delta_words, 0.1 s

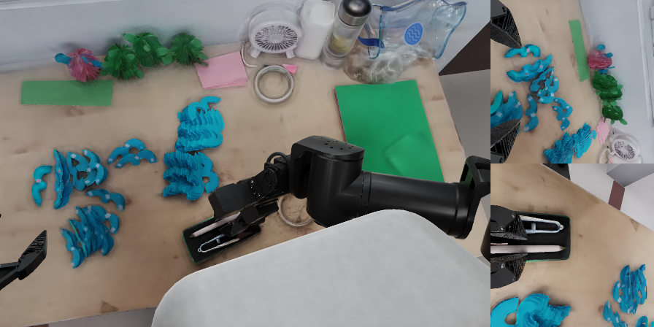R -53 888 96, -52 82 -25, -42 1 91, 19. L -421 780 91, 26 59 77, 95 1 -33, 92. Camera 920, 0 97 25, 100 0 0

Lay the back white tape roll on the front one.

R right 5 up 39 away 17 cw 2 open 1
